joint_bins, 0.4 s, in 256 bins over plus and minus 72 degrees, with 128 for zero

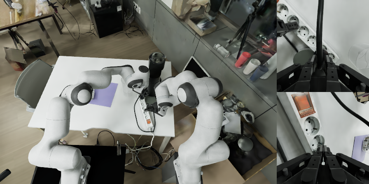R joints 7 31 17 -136 99 150 65, 421 -123 62, 9 67 -73, 11 73 68, 1. L joints -3 57 -46 -85 46 122 102, 528 -90 131, -1 1 -100, 52 85 0, 21. Camera -184 -35 1302, 53 -2 -84, -3 -100 0

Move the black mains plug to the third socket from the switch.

126 115 130 123 123 125 137 0 128 128 128 128 128 128 128 0
